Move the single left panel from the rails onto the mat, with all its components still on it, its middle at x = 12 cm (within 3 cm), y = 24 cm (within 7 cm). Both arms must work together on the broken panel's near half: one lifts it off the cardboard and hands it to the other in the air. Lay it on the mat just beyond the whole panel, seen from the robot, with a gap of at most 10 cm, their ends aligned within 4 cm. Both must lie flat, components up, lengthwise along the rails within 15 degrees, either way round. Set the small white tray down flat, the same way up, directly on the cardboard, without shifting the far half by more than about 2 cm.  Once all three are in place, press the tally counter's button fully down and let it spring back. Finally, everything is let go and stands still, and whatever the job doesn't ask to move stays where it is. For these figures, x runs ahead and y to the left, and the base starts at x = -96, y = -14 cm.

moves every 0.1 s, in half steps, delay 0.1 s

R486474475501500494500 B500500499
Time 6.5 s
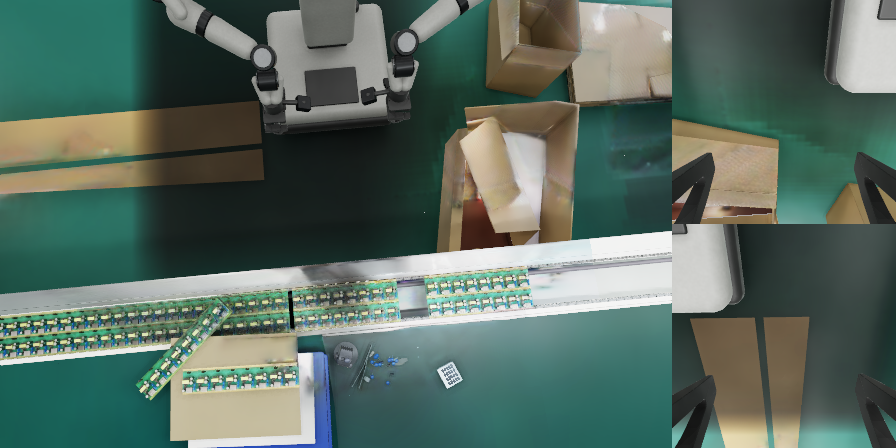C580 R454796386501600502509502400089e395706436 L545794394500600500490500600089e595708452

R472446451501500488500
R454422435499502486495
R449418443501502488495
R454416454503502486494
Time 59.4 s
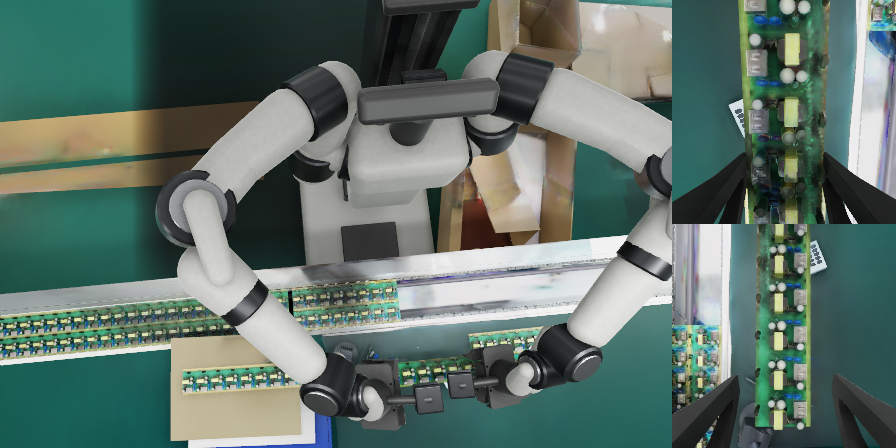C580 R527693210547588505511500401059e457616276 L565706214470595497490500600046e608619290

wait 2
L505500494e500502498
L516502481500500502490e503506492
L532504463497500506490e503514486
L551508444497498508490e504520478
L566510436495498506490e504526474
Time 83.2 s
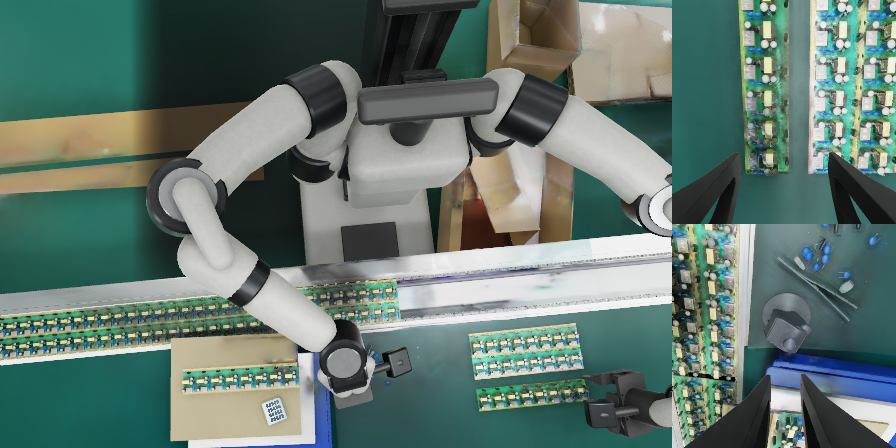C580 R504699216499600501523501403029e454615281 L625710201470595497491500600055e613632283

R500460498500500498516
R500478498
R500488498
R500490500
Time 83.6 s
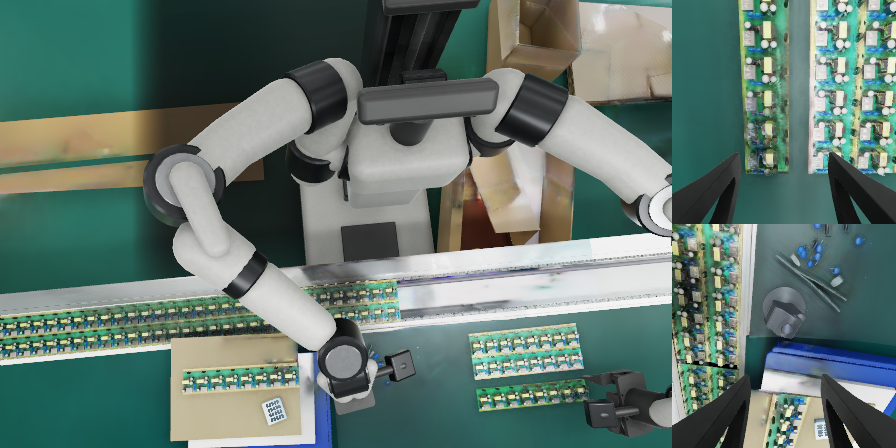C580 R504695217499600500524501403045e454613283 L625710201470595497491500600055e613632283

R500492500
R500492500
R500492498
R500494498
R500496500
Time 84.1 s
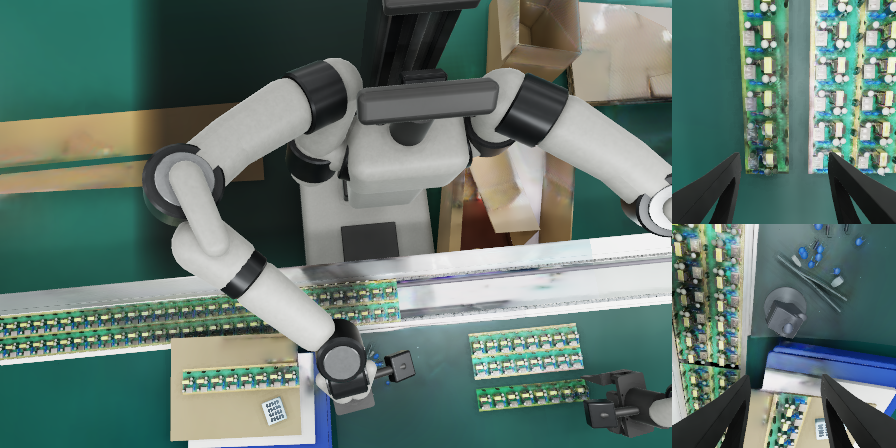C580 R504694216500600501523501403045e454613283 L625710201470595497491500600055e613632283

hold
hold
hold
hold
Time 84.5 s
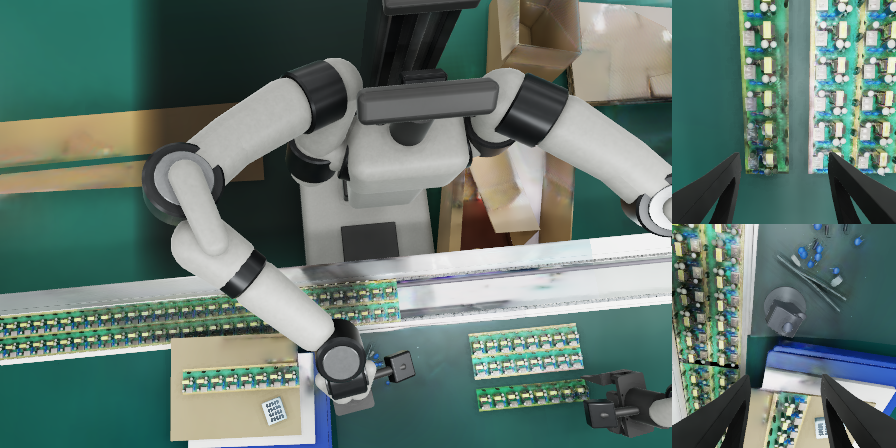C580 R504694216500600501523501403045e454613283 L625710201470595497491500600055e613632283

hold
hold
hold
hold
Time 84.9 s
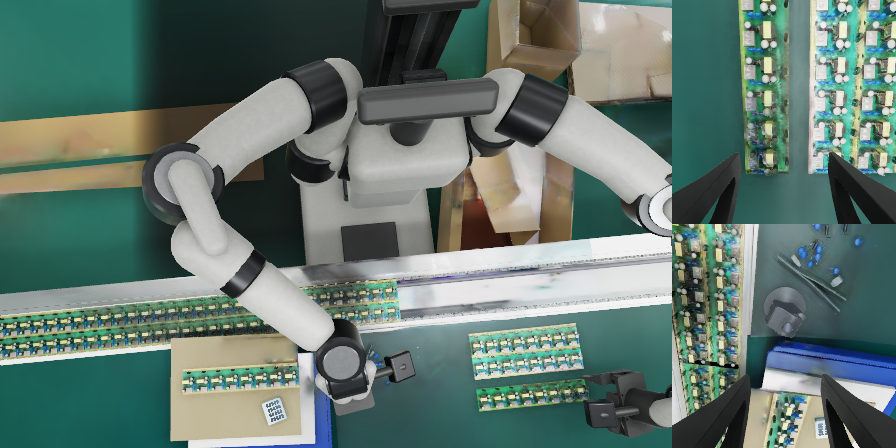C580 R504694216500600501523501403045e454613283 L625710201470595497491500600055e613632283

hold
hold
hold
hold
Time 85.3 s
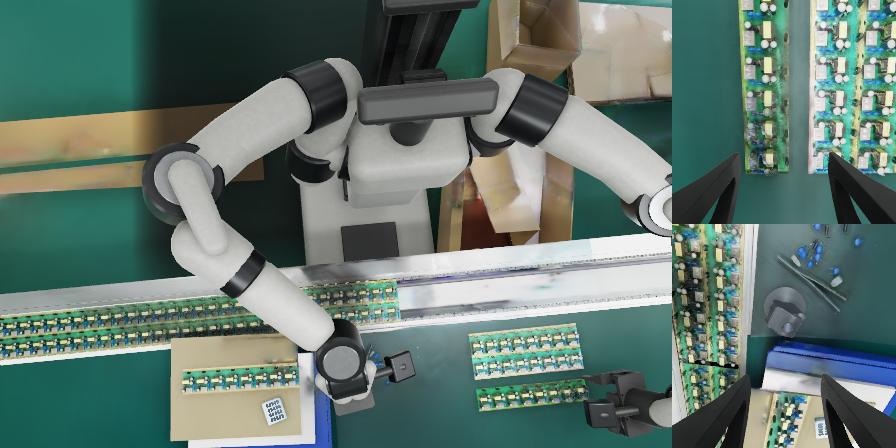C580 R504694216500600501523501403045e454613283 L625710201470595497491500600055e613632283

done
